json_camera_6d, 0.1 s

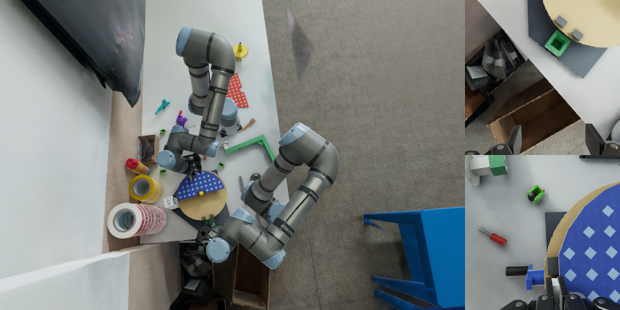R -198 82 1318, 26 21 94, 26 93 -27, 9. L -48 386 1095, 0 26 97, 58 -79 21, 66. Camera 1429, 0 -26 -96
{"right": {"position": [-0.198, 0.082, 1.318], "rotation": [0.932, -0.311, -0.186, 0.255, 0.928, -0.272], "gripper": 0.009}, "left": {"position": [-0.048, 0.386, 1.095], "rotation": [-0.816, -0.559, 0.149, 0.578, -0.788, 0.210], "gripper": 0.066}}

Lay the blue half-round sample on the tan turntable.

{"right": {"position": [-0.198, 0.083, 1.322], "rotation": [0.933, -0.310, -0.183, 0.255, 0.928, -0.272], "gripper": 0.000}, "left": {"position": [-0.048, 0.386, 1.095], "rotation": [-0.816, -0.559, 0.149, 0.579, -0.788, 0.210], "gripper": 0.066}}
